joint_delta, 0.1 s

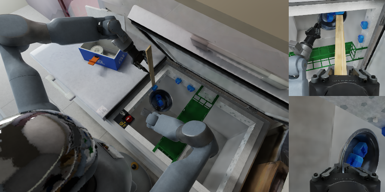R joints -159 -89 71 78 63 -26 21, 533 99 -190, 54 30 -79, 80 10 58, 9. L joints 104 37 -65 -90 115 2 -52, 540 182 204, 23 -64 -73, 96 3 27, 30. Camera 117 -136 883, 36 31 -88, 65 -76 0

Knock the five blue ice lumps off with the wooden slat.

R499494504495503498496493 L500500500500500500500470
